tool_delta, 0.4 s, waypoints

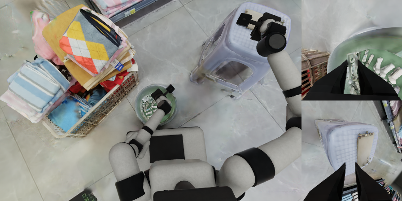R 459 674 455, 21 87 44, 37 -49 79, 23. L 51 1159 305, -6 87 49, 65 41 -64, 25. Camera 1249, 0 98 22, 100 0 0

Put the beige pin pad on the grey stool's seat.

R500500500500500500499 L503479446491499514494
